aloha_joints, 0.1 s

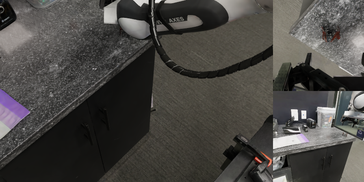R joints -14 47 8 -79 -28 145 54, 812 -138 112, 32 -23 -92, 67 74 5, 88. Camera 296 317 777, 38 -37 -85, -69 -73 0
[-0.237, 0.827, 0.133, -1.380, -0.490, 2.526, 0.940, 1.00]

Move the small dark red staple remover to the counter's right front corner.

[-0.235, 0.832, 0.131, -1.377, -0.492, 2.529, 0.941, 1.00]
